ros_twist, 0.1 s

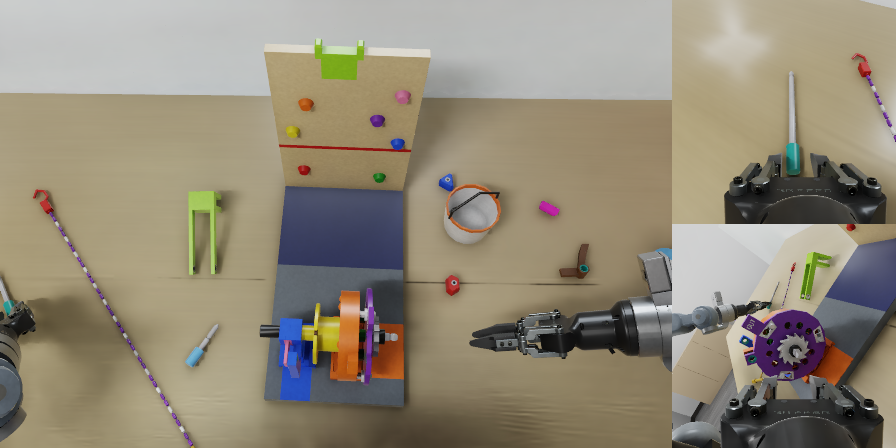R 354 -195 153, 2 93 -37, 52 -32 -79, 35. L 438 541 16, 58 37 -72, 54 -84 1, 32. Camera 152 1 913, 45 0 -90, 0 -100 0

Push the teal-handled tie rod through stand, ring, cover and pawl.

right_twist: {linear: {x: 0.000, y: 0.000, z: 0.000}, angular: {x: 0.00, y: 0.00, z: 0.00}}
right_gripper: {position: 0.036}
left_twist: {linear: {x: -0.003, y: -0.001, z: 0.005}, angular: {x: 0.00, y: 0.00, z: 0.00}}
left_gripper: {position: 0.027}
